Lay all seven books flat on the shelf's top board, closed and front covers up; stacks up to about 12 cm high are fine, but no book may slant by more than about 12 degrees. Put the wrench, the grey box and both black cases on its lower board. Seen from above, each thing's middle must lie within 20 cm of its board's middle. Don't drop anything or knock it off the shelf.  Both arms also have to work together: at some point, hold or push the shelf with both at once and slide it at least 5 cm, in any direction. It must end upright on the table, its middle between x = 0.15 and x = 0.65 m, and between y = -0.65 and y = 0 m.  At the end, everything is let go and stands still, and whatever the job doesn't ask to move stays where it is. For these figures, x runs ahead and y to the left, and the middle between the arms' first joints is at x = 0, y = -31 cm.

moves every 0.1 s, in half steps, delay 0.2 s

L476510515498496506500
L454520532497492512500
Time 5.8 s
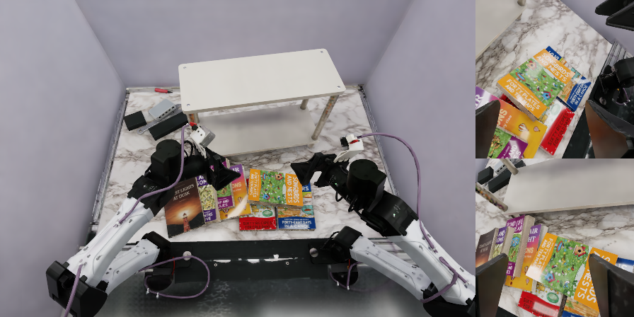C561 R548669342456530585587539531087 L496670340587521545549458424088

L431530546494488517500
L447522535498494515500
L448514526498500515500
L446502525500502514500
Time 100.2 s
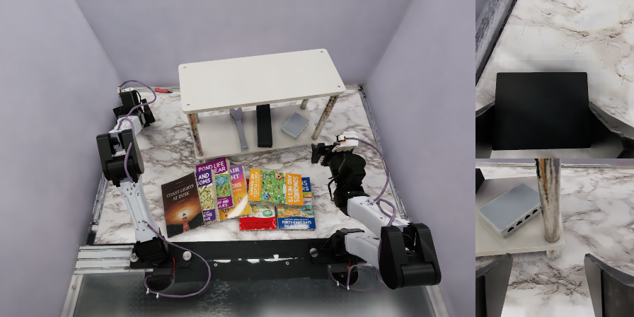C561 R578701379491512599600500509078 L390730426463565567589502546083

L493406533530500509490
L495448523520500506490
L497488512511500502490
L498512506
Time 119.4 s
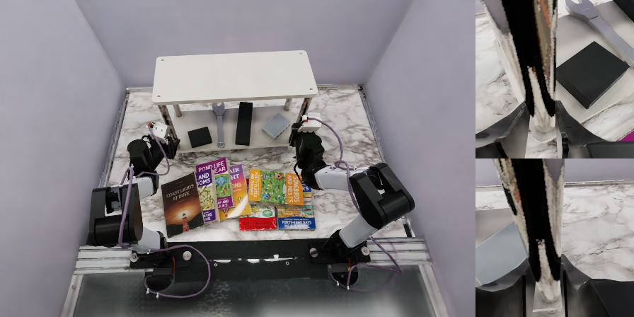C561 R554701398502508600600500498025 L440706388539516591592499461025

R457518489489502498490 L462486507503504495490
R462520490492500497490 L469486504503502495490
R466520490492500497490 L473486502503502495490
R470518491492498497490 L476486501503502495490
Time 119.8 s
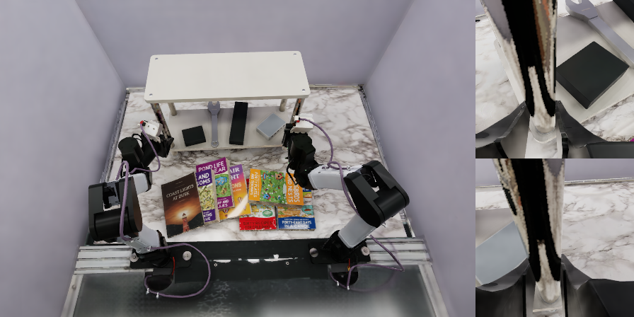C561 R549701398504508600600500496025 L435706389541516590591499459025

R468518491490498496490 L476486501503502495490
R468518491490498496490 L473486502503502495490
R469518492490498496490 L478486500503502495490
R471518493490498496490 L479486499503502495490
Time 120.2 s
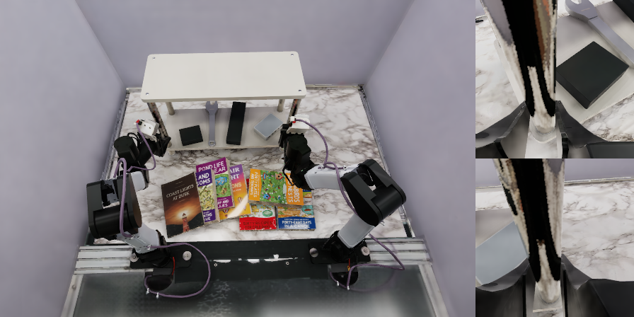C561 R547701397506508600600500494025 L432706390542516589591499458025

R472518492492496497490 L479486499503500495490
R477518492492496497490 L485486498503500495490
R480518494492496497490 L488486497503500495490
R482518495492496497490 L490486496503500495490
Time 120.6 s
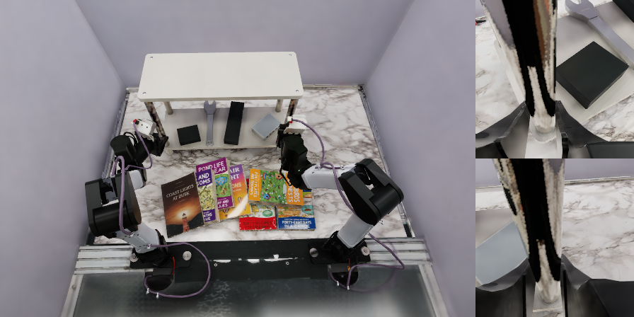C561 R545701397507508599600500493025 L430706391543515589590499457025

R482518495492496497490 L490486496503500495490
R483518494490496496490 L490486496503500495490
R483518494490496496490 L490486496503500495490
R484518495492496497490 L492486497503500495490
R489518495492496497490 L497486498503500495490
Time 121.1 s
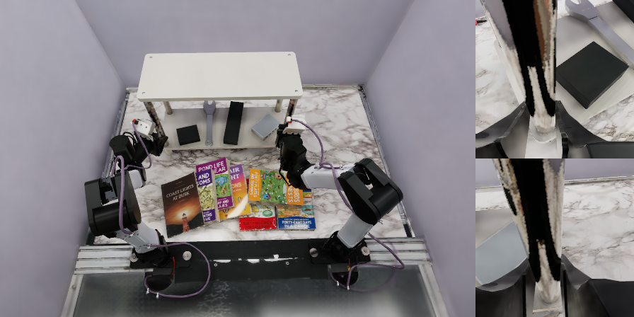C561 R544701397507508599600500493025 L429706391543515589590499457025

R493518496492496497490 L501486498503500495490
R496518495492496497490 L503488499
R496518495494496498490 L504488500
R498518496494496498490 L504488500
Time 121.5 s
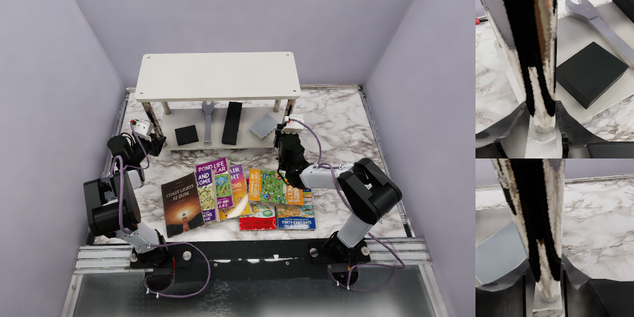C561 R543701397507509599600500493025 L428706390542515589590499457025

R498518496494496498490 L504488500
R499518494494496498540 L504488500503500495540
R496518495494496498540 L504488500502500497540
R499514494495496497534 L504498498501502503533
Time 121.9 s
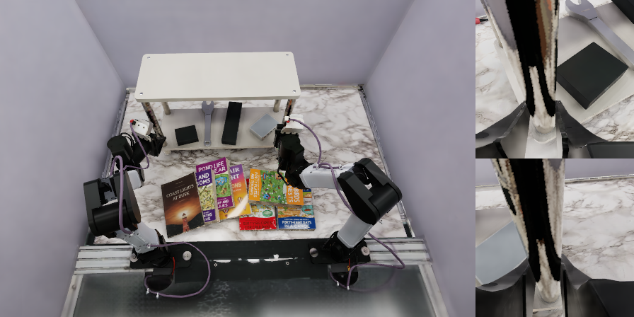C561 R542701397506509599600500494027 L428705390542514590591497458028

R508496498 L506542490487502506500
R513484501506506502500 L504570486478500505500
R513482501508506503500 L503576488476500504500
R513484501508506503500 L503574488476500504500
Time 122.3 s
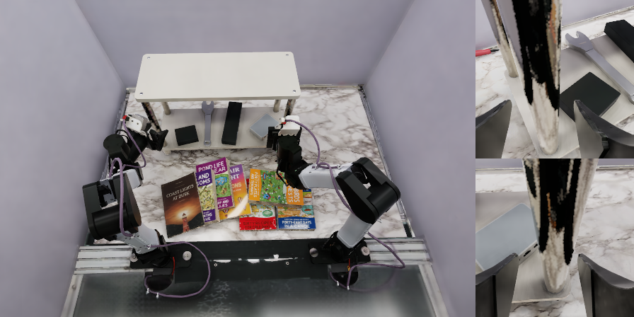C561 R540705396502515599600497498064 L428694392543502590590500457064

R510478473506504502500 L490566460475498503500
R508470443506504502500 L478556434476498501500
R506468438505504503500 L476538430479500499500
R501460432503502502500 L466506424487500499500
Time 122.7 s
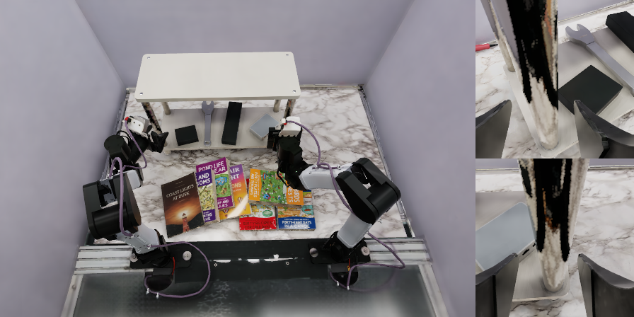C561 R541705394503514599600497498064 L428699390543507590590500457064

R507468433501502498500 L468494420489502498500
R511490445496502495500 L480508431486504496500
R525500461489494488500 L484522433476504489505
R535504482482488484500 L485532438465504480505
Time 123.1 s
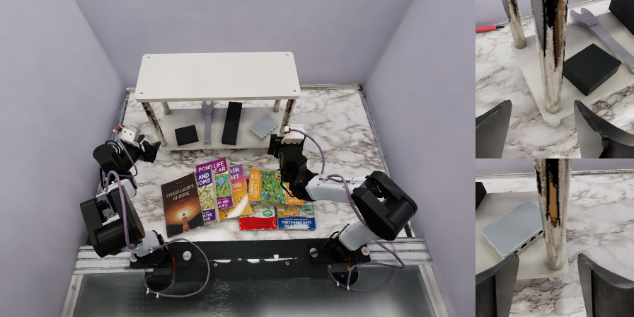C561 R540699384501511599600499499064 L421698381540509591592500460064

R550512492473476476500 L481542429453498473508
R559514497469468471500 L480536423448496469500
R558528492463460465500 L492526419447496468517
R549538486460454463500 L503524414445496467514
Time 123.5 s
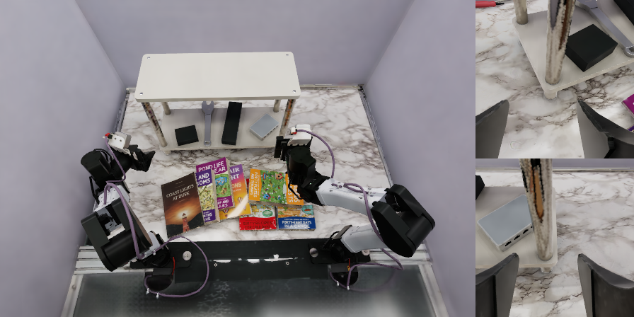C561 R546696381497515599600496503064 L416701372538518591592489463071

R542540475459448464500 L518530405442496465510
R541534469459446467500 L531536396441498462500
R540520464462446471500 L541538395442500461500
R539512458465444473500 L546536394442502461500
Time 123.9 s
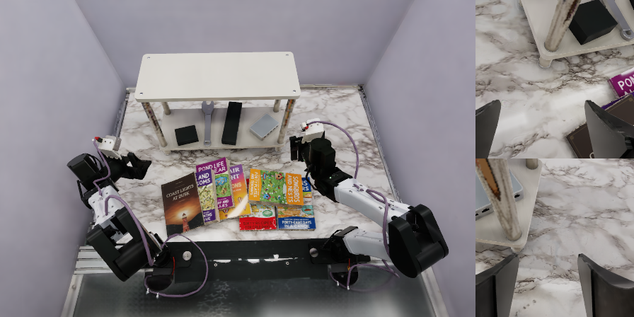C561 R558700380487533594597484519064 L413703362536533587592472473086

R539514446466442476500 L553532398445506460500
R541516439465440477500 L555528402445508460500
R539518428465438480500 L555528407446510458500
R536514421467436484500 L555528410445510456500
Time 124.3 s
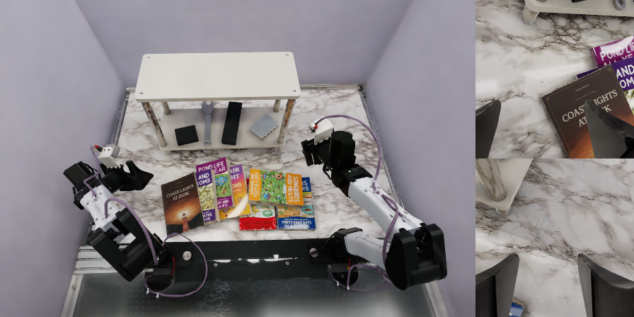C561 R568703375475550583589478540064 L416708350541547578587454483086

R533514412467436488500 L553520413448512455500
R531514403468434494500 L552510419451512454500
R511506424477446499500 L541498439463510465500
R503510421476448504500 L540492445466512464500
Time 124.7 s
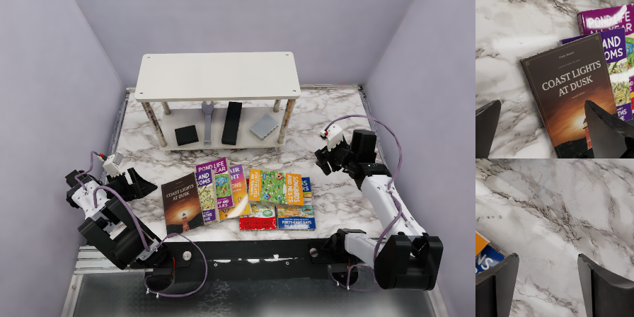C561 R578706366464565567577480561064 L421714340552556565577437492086

R496514421475450506500 L538488448468512465500
R500508426477456507500 L533486455469510466500
R499504431479460508500 L532484457472508466500
R490500437482462510500 L529480462475508468500
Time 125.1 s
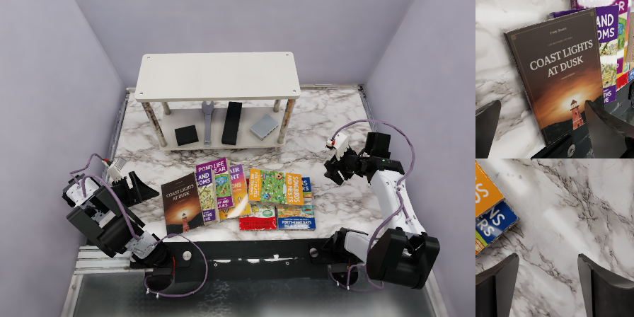C561 R582708356454572551563486576064 L424717334562557554569427498086

R487498442484466511500 L524476466477506469500
R487496449485472512500 L523476467478506472500
R486492458487476513500 L523474472481504474500
R487490465490480512500 L522472473483504475500
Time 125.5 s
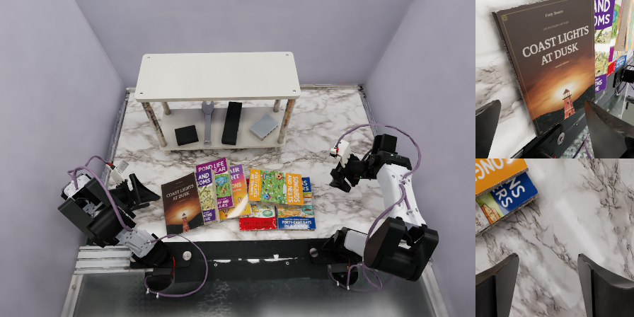C561 R584710349448576538552493585064 L426718331569555547561421502086

R486488474492486512500 L523472472481504471500
R484486480494490513500 L522472469477506466500
R484484488497494512500 L524470466474508459500
R485484490497494512500 L524468470476506463500
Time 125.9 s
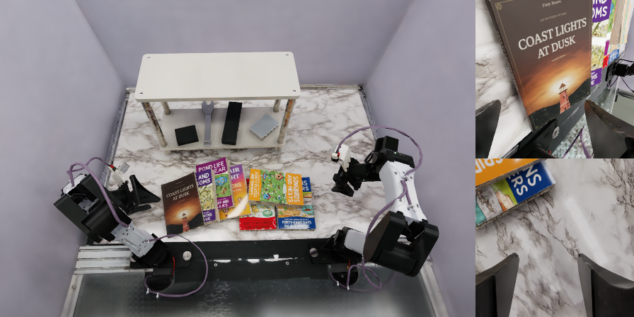C561 R585711345445578531546497589064 L427719329574553543557418504086

R485484493497496512500 L521464475482504472500
R485484493497496512500 L517462480487502480500
R487486494498498511500 L515460484487500483500
R490492494497498508500 L514462485489500484500
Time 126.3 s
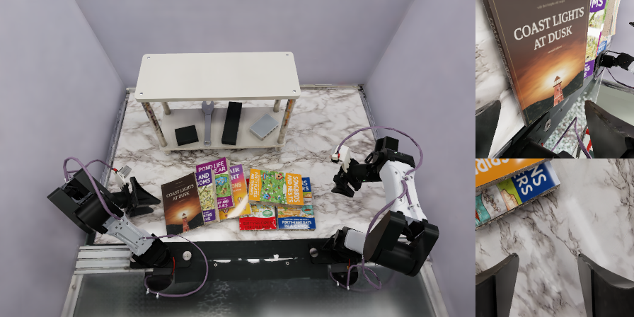C561 R584711344444577530544498590064 L428720327579548537549413508086

R493496496 L513462487489500484500
L513464487489500484500
L516468486489500484500
L519474486489500484500
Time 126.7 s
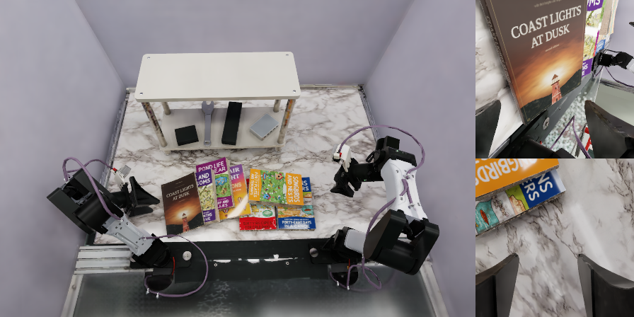C561 R583709343440575528543500590064 L428719327580548537549413508086

L516480489490500486500
L513486491492500490500
L508492495494500494500
L504496498
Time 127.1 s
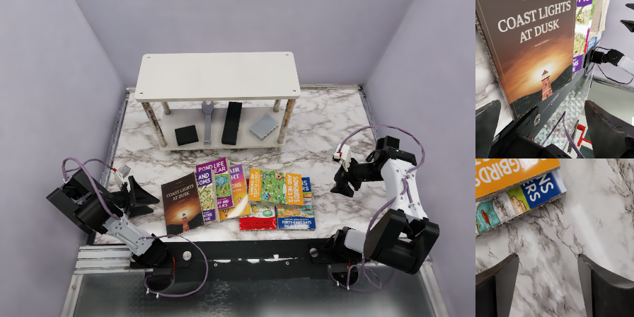C561 R583709343440575528543501590064 L429716326582545535544411511086

hold
hold
hold
hold
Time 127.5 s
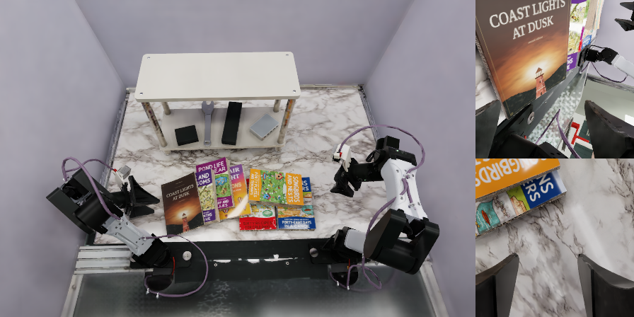C561 R583709343440575528543501590064 L430715325583544535542410512086

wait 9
L508516503
L514528504
L523538505
L533542504
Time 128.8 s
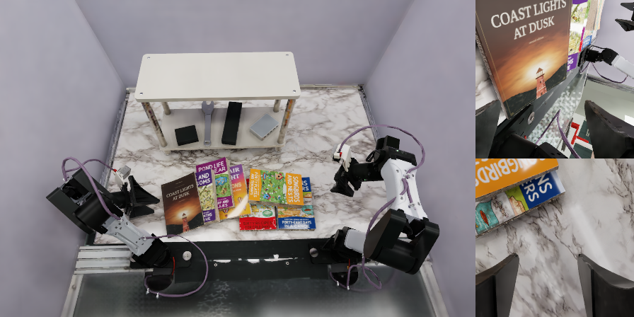C561 R583709344440575528543500590064 L430715325582545535543411513086

L535544505
L532542509503494495500
L530530512503492495500
L530516512503492495500
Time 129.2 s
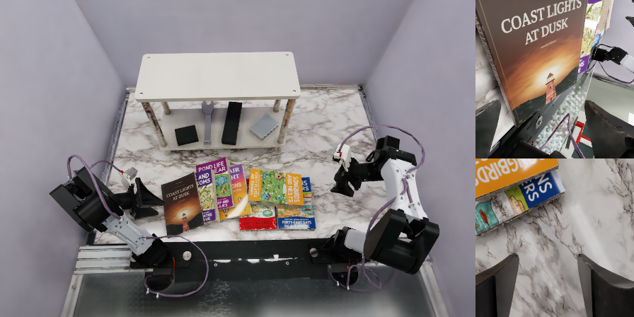C561 R583709344440575528543500590064 L433721325583547532545412513086

L532502513505492496500
L536492514506494494500
L539486513506492494500
L540482516508492495500
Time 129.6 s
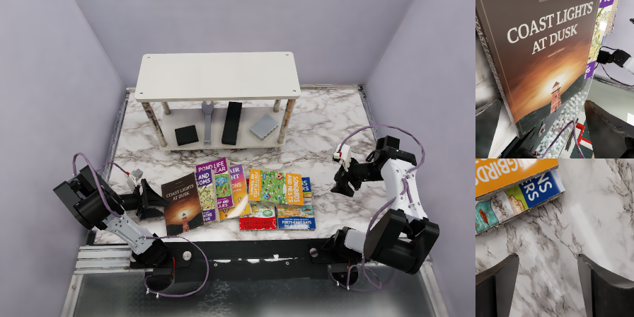C561 R583709344440575528543500590064 L436725326583547531545412514086

L542478515507492493500
L545476515505490492500
L535484513505490489500
L524492511505490489500
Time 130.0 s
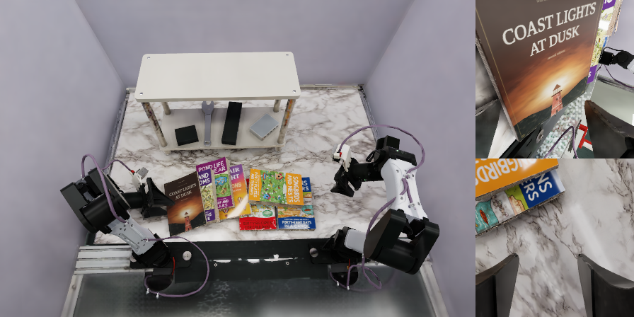C561 R583709344440575528543500590064 L440725327582549530548413513086

L515502510506490487500
L513508506506490487500
L523506508506492487500
L535504508505494489500
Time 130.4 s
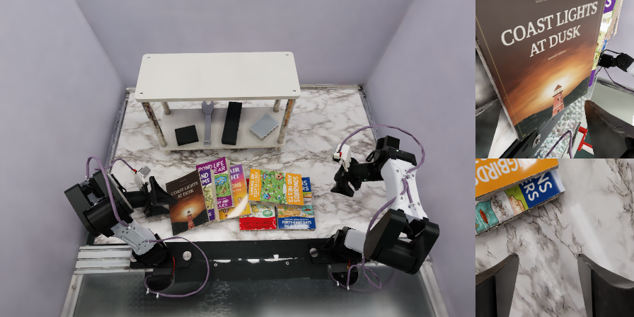C561 R583709344440575528543500590064 L442725328581549531548413513086

L543498511505494492500
L548492514505494492500
L545492515509494494500
L543492518509494494500
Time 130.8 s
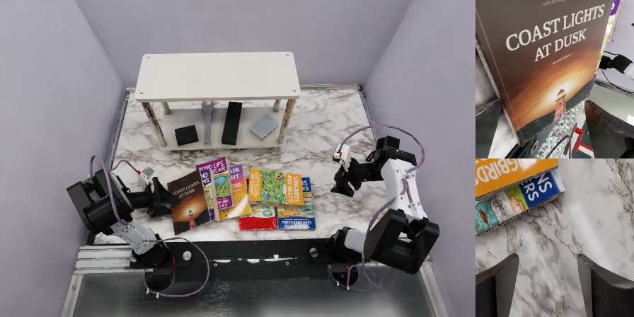C561 R583709344440575528543500590064 L445727328582548531546412515086

L544492516508492491500
L544490516508492491500
L534486514509494489460
L521480511510494492460
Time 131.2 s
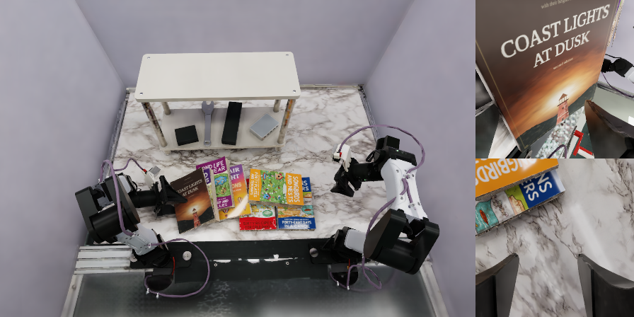C561 R583709344440575528543500590064 L450727329581549531547413516086

L512480510509496489460
L513480506509496489460
L513482501508498488460
L513482501508498488470
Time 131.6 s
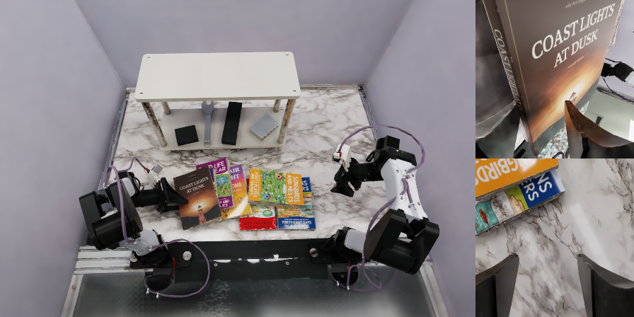C561 R583709344440575528543500590064 L452727331580550533548413516038

L513476501510500492477
L516466501510500492477
L516434501506498490477
L516404501502498489490
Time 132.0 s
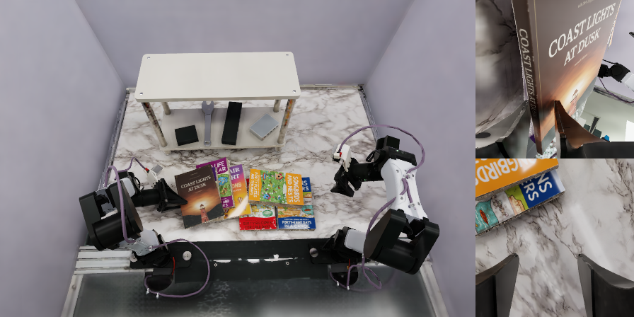C561 R583709344440575528543500590064 L452726331581549533546413516024

L516380501499498487490
L515366502497498486481
L514368497494496487485
L513376491488496490489
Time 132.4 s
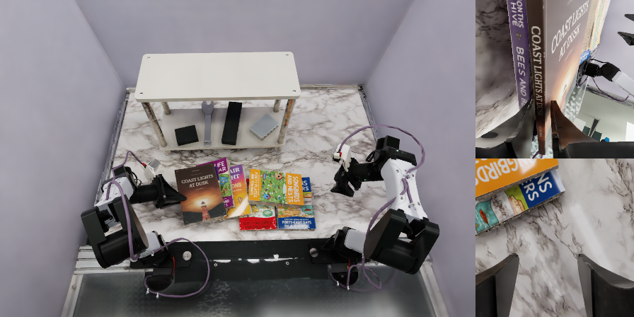C561 R583709344440575528543500590064 L453714332581547535545412515014

L509414489488496492492
L509444489491498492492
L510472488493498493492
L508482491495498492492
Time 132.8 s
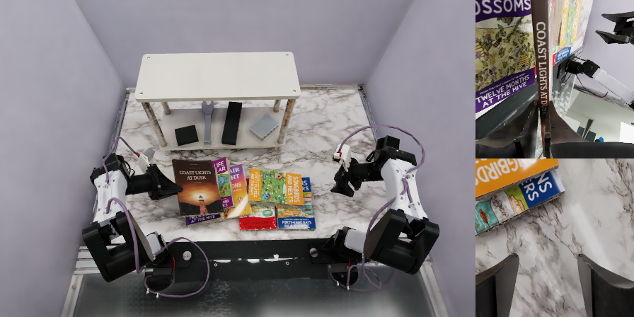C561 R583709344440575528543500590064 L454699333581546536543411517009

L507484497
L506484499
L504486500
L503488502
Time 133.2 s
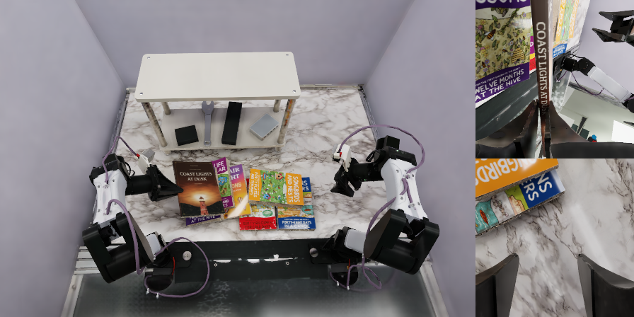C561 R583709344440575528543500590064 L454697332582546534542411521009

L502490504
L502492504
L501492506
L502492504
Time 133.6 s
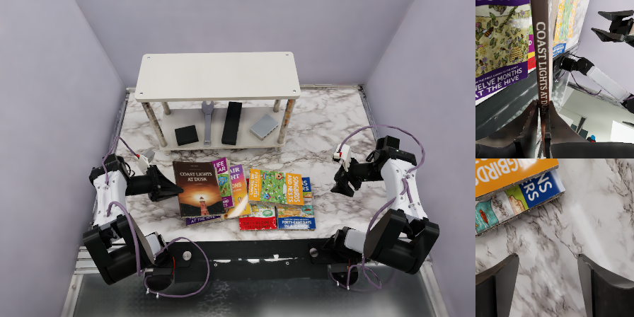C561 R583709344440575528543500590064 L454697331582546535541411521009

L502492504
L501494503
L501496503
hold
hold
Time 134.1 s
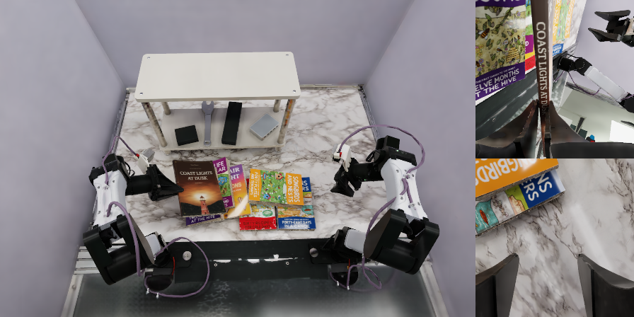C561 R583709344440575528543500590064 L455696332582545535540411520009

hold
hold
L508458510503494507492
L515414517507488512492
L529376514513482513492
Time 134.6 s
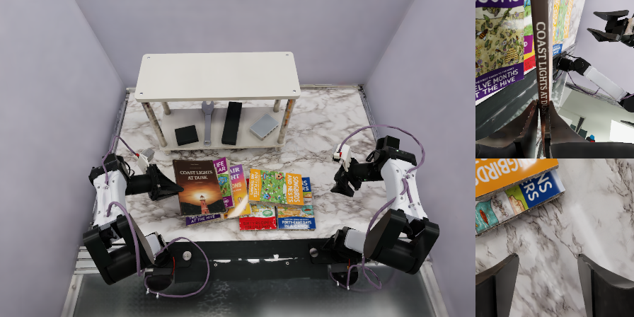C561 R583709344440575528543500590064 L455695332582544535540410520009

L535366508515478514492
L538378496506472509492
L535386494501468506492
L531388496503464502492
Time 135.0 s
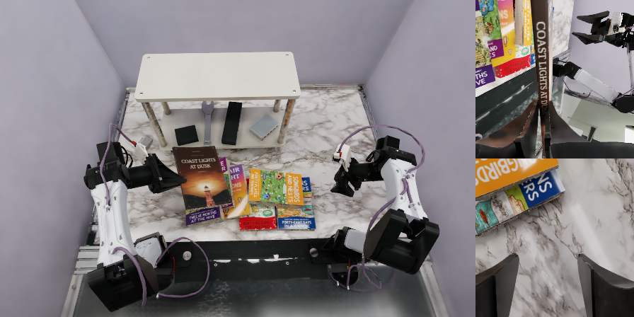C561 R583709344440575528543500590064 L461675331579543543543410510009

L529386499509462501492
L526380512514458497492
L521372527518452490492
L514368568520444484492
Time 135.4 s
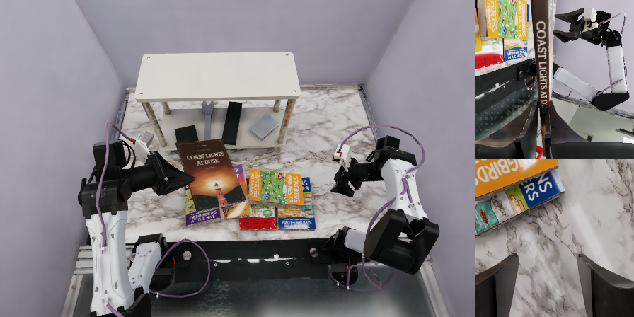C561 R583709344440575528543500590064 L470656323577540549540409510009

L510362604524434477492
L496394611523440482492
L500402645525434480492
L490428631521442485492
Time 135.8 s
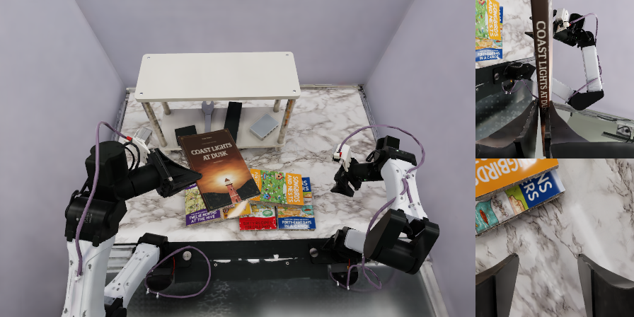C561 R583709344440575528543500590064 L477640319576534556534407510009

L502412646527438484492
L510406641531442482492
L502410624534448484492
L502406620538448481492
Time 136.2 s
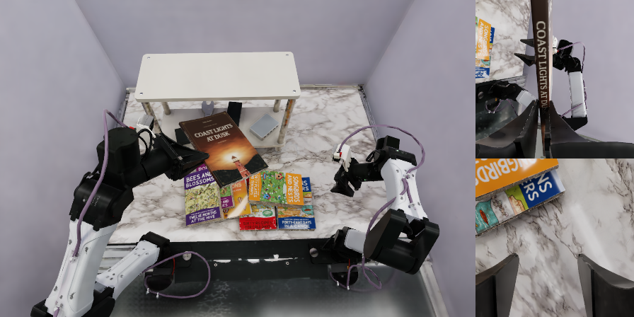C561 R583709344440575528543500590064 L480637332567534566530406519009

L499404620538446481492
L496406607538452481492
L507410611536452480492
L509414617535448479492
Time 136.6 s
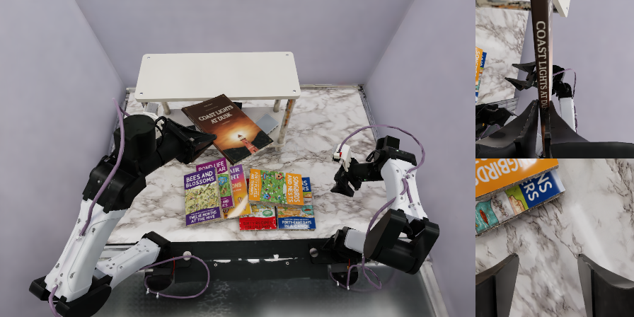C561 R583709344440575528543500590064 L485634342559532574526406520009

L517410627536444478492
L508412610535452479492
L504416609536448478492
L502414608537444476492
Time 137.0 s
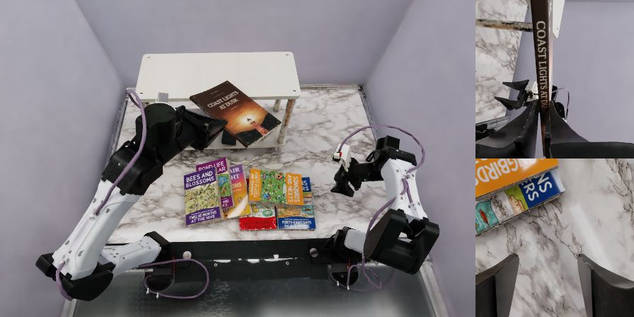C561 R583709344440575528543500590064 L491633353552530580524405520009

L513410617539440475492
L508414600537448476492
L502424601537446476492
L498428600536442473492
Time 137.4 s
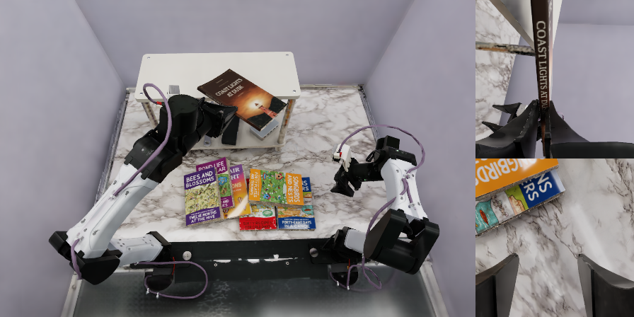C561 R583709344440575528543500590064 L497633364543527586521404520009

L505426608537438471492
L512440612535436470492
L507452611533436471492
L490446591530442472492
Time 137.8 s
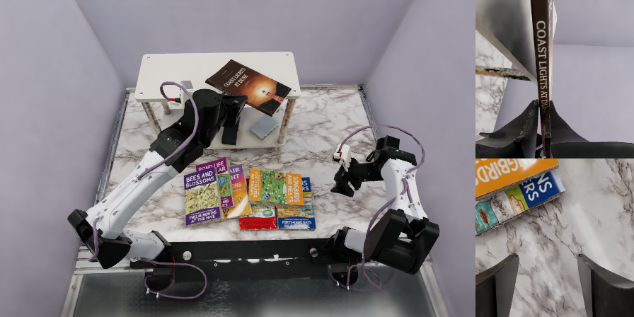C561 R583709344440575528543500590064 L503635374531523592518403519009

L480448580526446474492
L470454569521452475492
L468458558519456477492
L468468553515462481492
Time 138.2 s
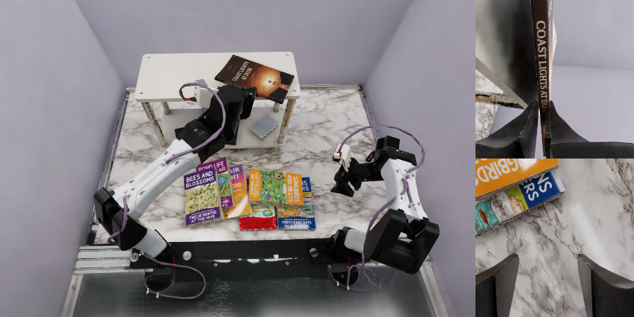C561 R583709344440575528543500590064 L509640385519521596513403519009

L466474550512466484492
L465478547510468488492
L462482545509470489492
L460482541510470492492
